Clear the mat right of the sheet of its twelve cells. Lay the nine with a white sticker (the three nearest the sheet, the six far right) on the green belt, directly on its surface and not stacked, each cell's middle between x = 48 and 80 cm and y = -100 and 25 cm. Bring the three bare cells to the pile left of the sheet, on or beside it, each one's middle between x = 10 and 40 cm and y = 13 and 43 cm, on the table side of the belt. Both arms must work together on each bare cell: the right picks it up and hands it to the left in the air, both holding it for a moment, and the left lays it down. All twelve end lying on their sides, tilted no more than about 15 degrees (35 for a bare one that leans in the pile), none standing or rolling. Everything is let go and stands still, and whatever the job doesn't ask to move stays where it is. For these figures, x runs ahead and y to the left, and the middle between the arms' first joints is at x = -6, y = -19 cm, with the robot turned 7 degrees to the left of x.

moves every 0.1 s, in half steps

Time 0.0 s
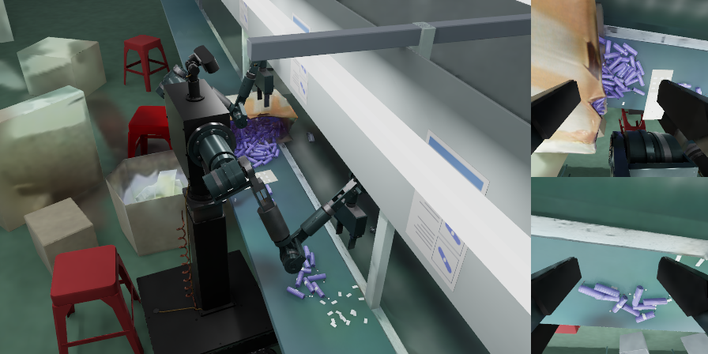C535 R574796570497600498537500407080e520778539 L499748765501600500537499407080e468753750

R481504484497492507500 L502504479500502500460
R461508468494486515500 L505508461500506500460
R440512446490480520500 L509518435500516500477
R421516428485472526500 L510528416499524502491
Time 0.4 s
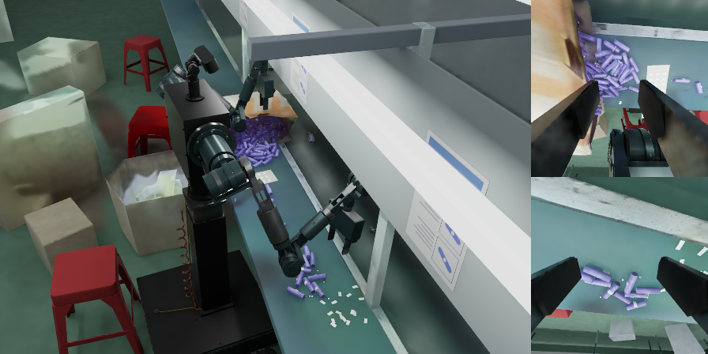C535 R564798562485599492549500413080e518779532 L500751755499600500528500404038e469756743

R413518421482470529500 L510542405499534504500
R412518418480468529500 L508550402499540504500
R412518418477468525500 L507558402498546506500
R410516417475468525500e470488413 L509562400498550506500
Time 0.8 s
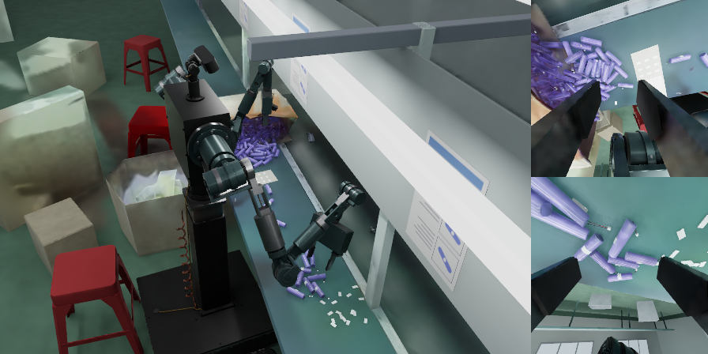C535 R545802544470591471570500428080e512779517 L502762734495600500497500400036e466764733

R413522421475468525500e468484412 L508568402500554506500e469534496
R418528418474470522500 L507572402502558507500e471528514
R432528439479476515500 L506578403503562508500
R451526455485484511500 L505580405504566506500
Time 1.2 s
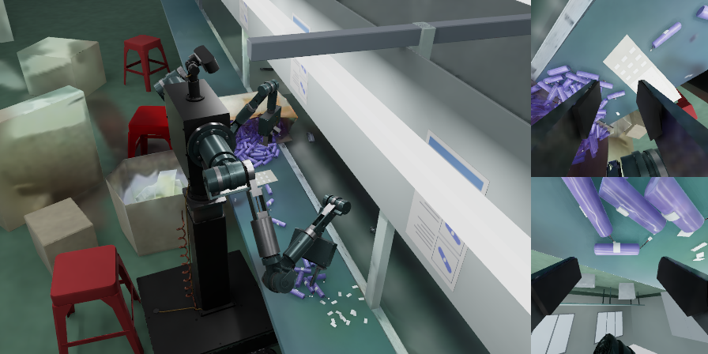C535 R529807530466580450583500444080e506776503 L504778712490599505452500412036e461769732

R475514477493492506500 L506584403506568507500
R491502494e507488483 L507588402506572507500
Re514486486 L507594406507572505500e510492508
L507600410509572504500e512492496
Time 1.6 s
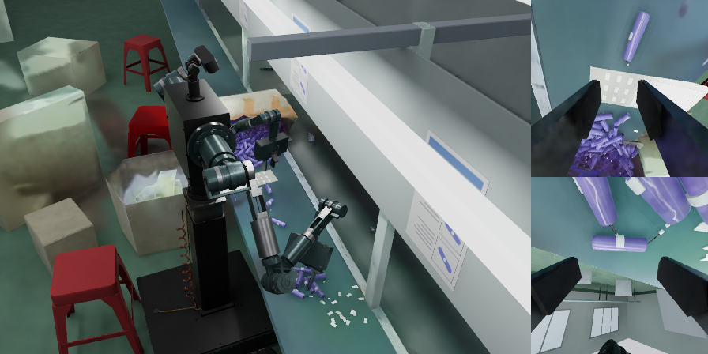C535 R527809528467578447585500447080e505774499 L505795693490599514417500444036e461770733

L506586431507558503500
L503570449506542502500
L503534471502522501500e494510478
Re509492493 L499508491e492510486
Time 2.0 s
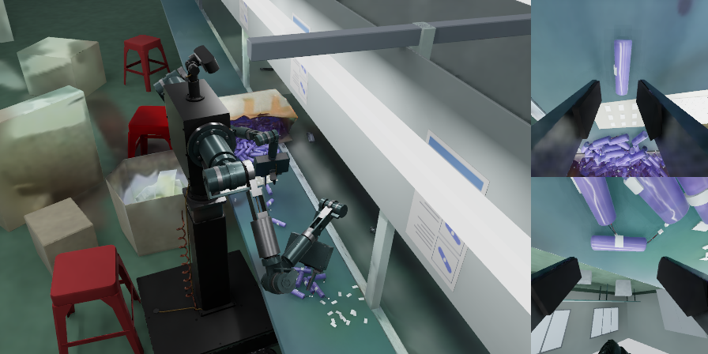C535 R527809528467578447585500447080e505774499 L505810683494597522403500474036e461770729

Re509492493 L500500496
hold
L503500497
L503500497
hold
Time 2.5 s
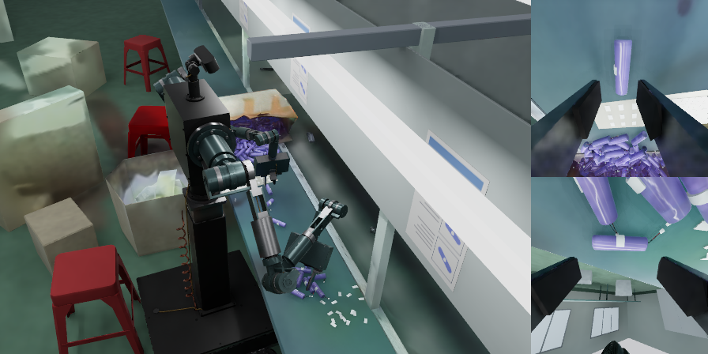C535 R527809528466578447584500446080e505773498 L505810683494597521404499473036e460770729

R497516492499506502500 L497514497
R492534486500512500500 L493528495500502500500
R495538491500508500500 L494534498e470526484
R497538497 L498538499e464530477
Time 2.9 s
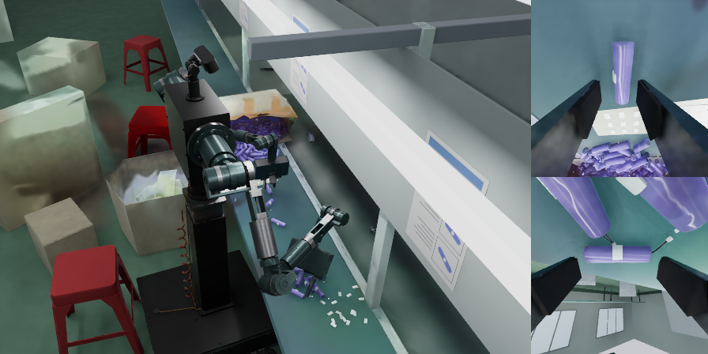C535 R526814526464578449581500442080e503774496 L505814683495597522403501475036e458773728

R498524499499500502460 L494528498497500501464
R498508499499500502460e507490492 L498510499498500499464
R499502502500500500460e510490491 L500502500500500500483e490508487
R500502500499500497460 L500502500500500500483e491508486
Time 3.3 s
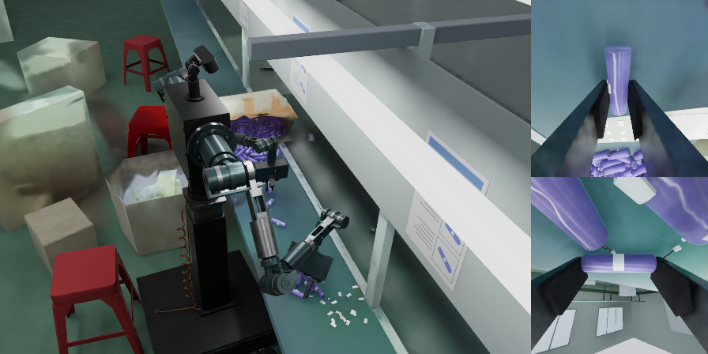C535 R526817526463577448582500442067e504773495 L505817682495598521403500475018e454775726

R500500500500500500460 L499502497500500500483
hold
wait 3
R500472500 L500472500
R500444500 L500446500
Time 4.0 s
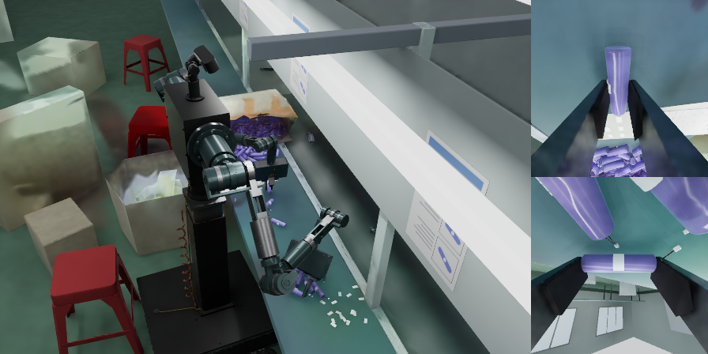C535 R526814526463577449582501442067e505772496 L504814682494598521403500475018e455775725

R528450507501492498490 L520450514498504499490
R551462513501484498490 L537460532498510499490e519484505
R578478520500474500490 L558478555500516500490e523480524
R600492524500468500490e580462525 L574492568500520500490
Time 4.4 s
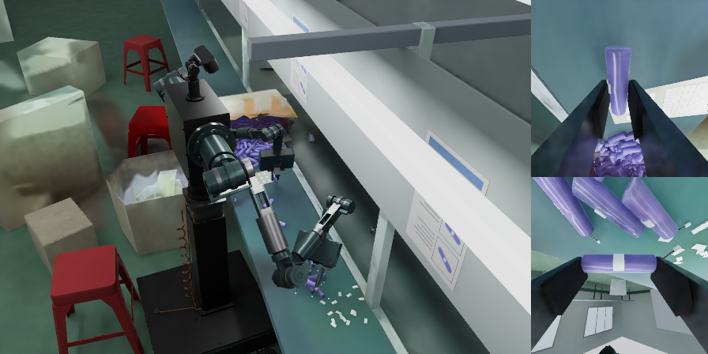C535 R539807529471578444589500455067e516768499 L514807690496598520401499485018e460771728

R611498529501464498490e579458529 L583498580501520498490
R616500528500462500490 L587502586501520498490
R615500530500464500490 L587502586502522501490
R614500532500462500490 L588502586502522501490
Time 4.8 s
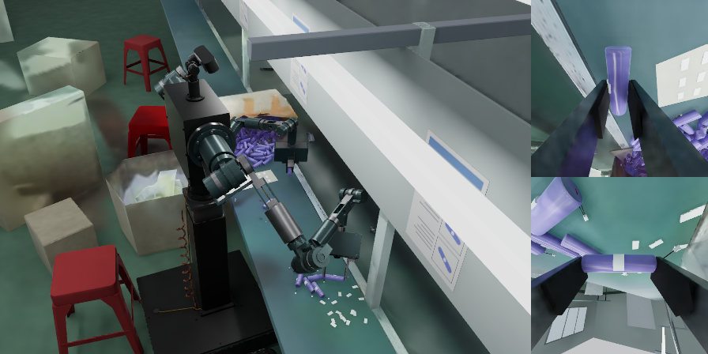C535 R563807534488577438598500481067e530760506 L532808707499598521400499502018e466762739

R616500533500462500490 L588502586501522498490e524462533
R614502532501464498490 L585502585501522498490e523462524
R612502531500464500490 L580520581502520501490
R610502531500464500490 L579532578502520501490
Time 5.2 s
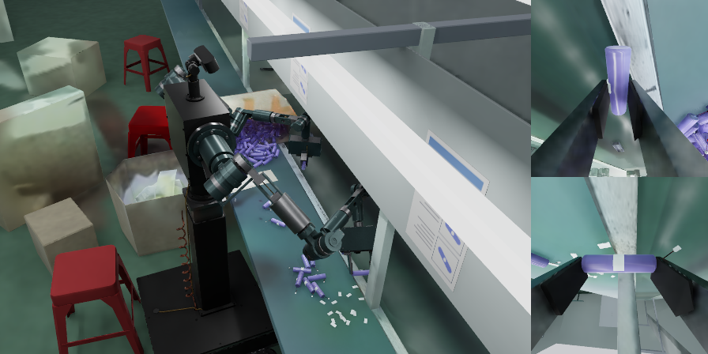C535 R589808541507578437599500510067e539755514 L551812725503598520402499520018e471754745

R607518529500464500490 L562544561500516500490
R605534528500466500490 L544554545501510498490
R579548523499474502490 L519554523
R556558516499482502490 L502546505
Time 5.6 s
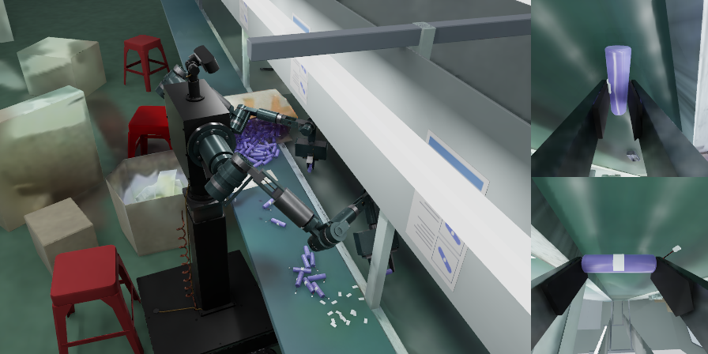C535 R608815546520578440595499531067e543752521 L558821733505598520403500525018e474751745

R527552508500490500490 L500526500499502502515
R503546503 L497510501499500502515
R498526499499500502514 L500502500500500500507
R498508499499500502514
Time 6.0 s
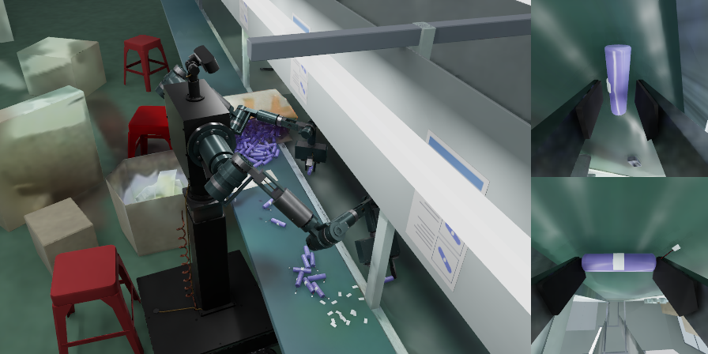C535 R611824547522577441594500535076e542755524 L558825733504598520403499526033e473751745

R500502500500500500508
hold
hold
hold
R498466499 L500464500
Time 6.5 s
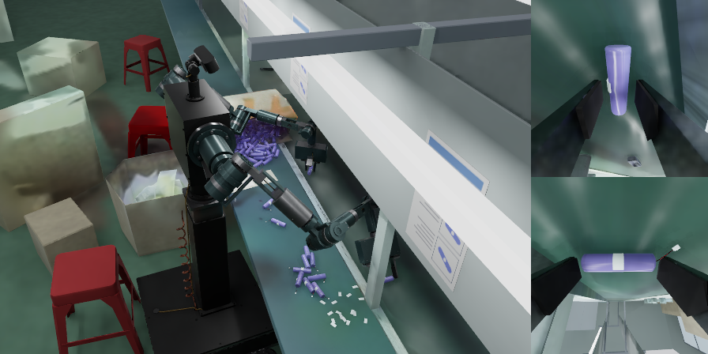C535 R610823547522577441594500535080e542754524 L558824733504598520404499526033e473751745

R498430499 L500430500
R484430498500516500500 L489430479498502499500
R464444499501532498500 L473444455494506500500
R438464499501550498460 L453464428488510502505
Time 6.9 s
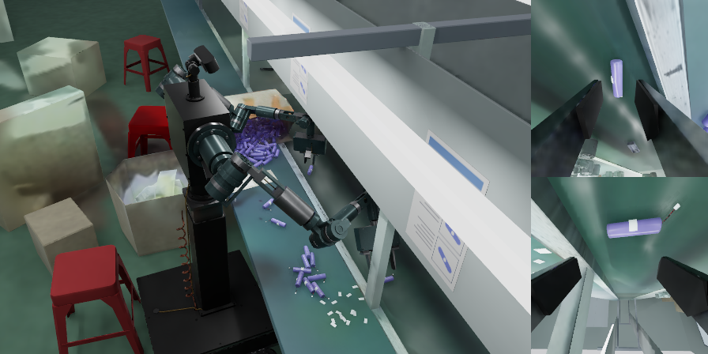C535 R604810546511577437598500518070e544752524 L554810726505598517404500529034e473751746

R417480497500564500460 L439484409488512504505
R406490498500570500475 L430492399485514505500
R403494496500574500489 L428494394483514506500
R403494496502576501500 L428498394484514507500
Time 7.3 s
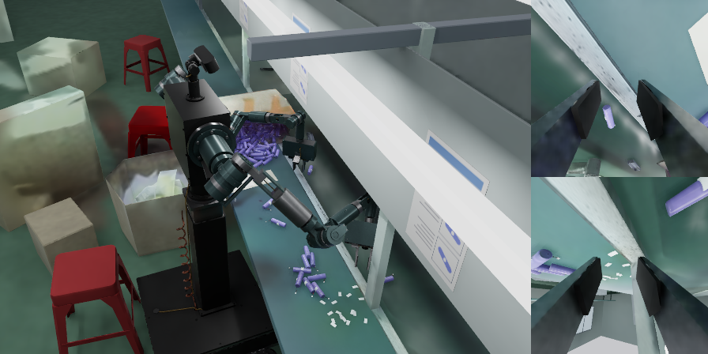C535 R584807546477577441593499463035e541757527 L539808705502600505408500539037e468759743

R403494496502576501500 L427496392487514506500e476542456
R403496494500574500500 L427494392484514507500e477540450
R405496497500574500500 L425496391484514509500
R409500496502574501500 L426496393486514508500
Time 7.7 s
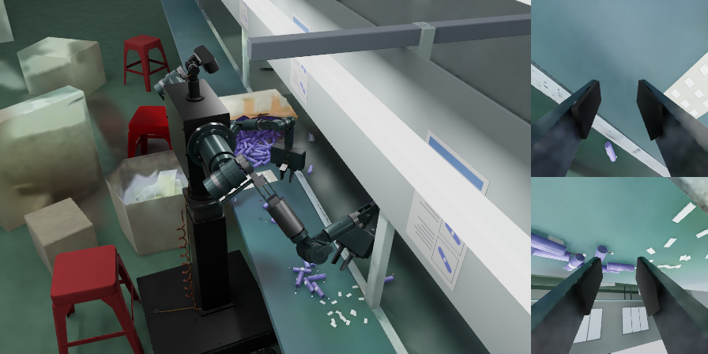C535 R562806546449578464557499418034e532766524 L523807681497600495412500548037e463767733

R409508496502570501500 L427496392486514508500
R426514497500554500500 L428502394486514509500
R446520496500540500500 L430506399486514508500
R473512498502520501500 L446510423491510507500
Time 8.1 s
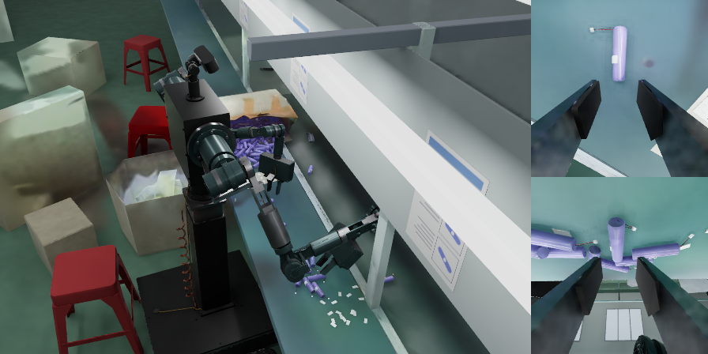C535 R549808545439578485523499403034e520776522 L508807660489598486418499557037e460771724

R494504500 L460516443493508506500
L479510470
L494502493
hold
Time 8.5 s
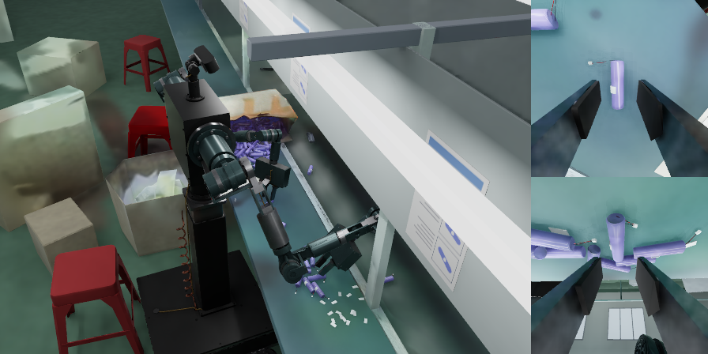C535 R548808545439578486522499402034e519777522 L504809654487598484420499559037e458773721

hold
R501518503500498500500 L501518498
R500536504500496500500 L503534497
R499538504 L502538501
R497538501 L499540502
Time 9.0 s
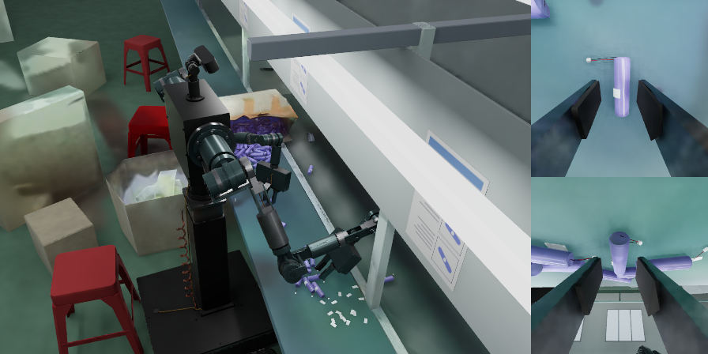C535 R549814545439578485523500403034e518777522 L505814654488598483419500559037e457774721

R498524499499498502466 L499524502500498500463
R498508499499498502466 L497510501500498500463e487510489
R500502500500500500483 L500504500500500500483e490508487
R500500500500500500483 L499500497500500500483
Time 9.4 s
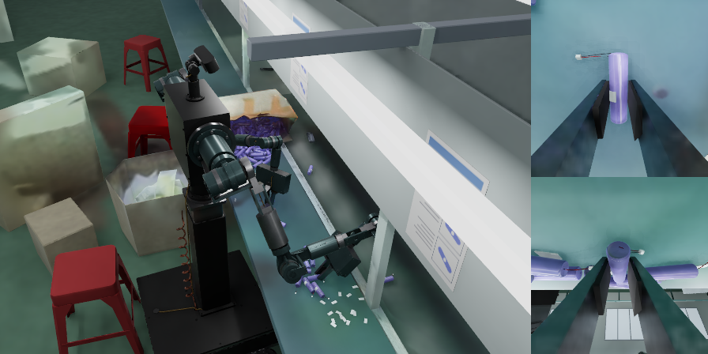C535 R548817545439577484524500403017e517778522 L505817654488598484419500559018e455775720

R500500500500500500483 L500500500500500500483
hold
hold
R502472501 L500474500
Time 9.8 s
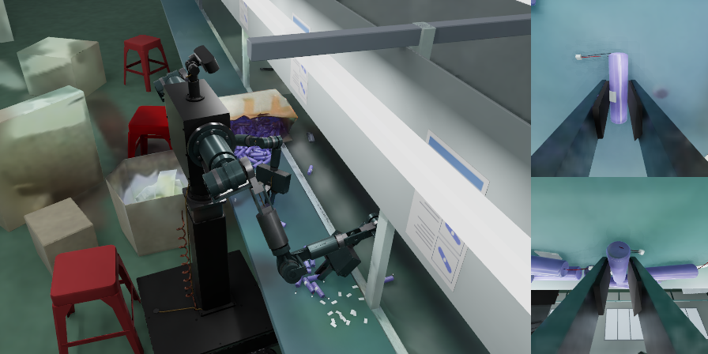C535 R548816545439577484525500403017e518777523 L504816654487598484419499559018e455775720

R500444500 L500446500
R521450517501514498490 L521450513500484500490
R539462537501528498490 L544460526498470499490
R561478558500546500490 L566478545498452499490
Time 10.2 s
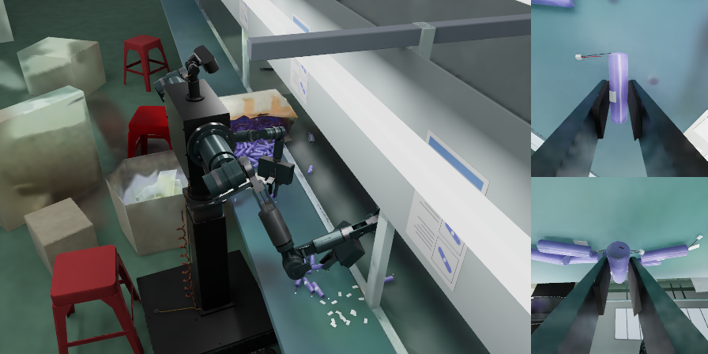C535 R554807551437578494509499400017e523775528 L510807658490598481410499544018e458773720

R578494576500558500490 L586492560500438500490
R585500585502564501490 L594500567500432500490e522480537
R588502588502566501490 L598502569500428500490e527476545
R588502588502566501490 L598504573502428501490
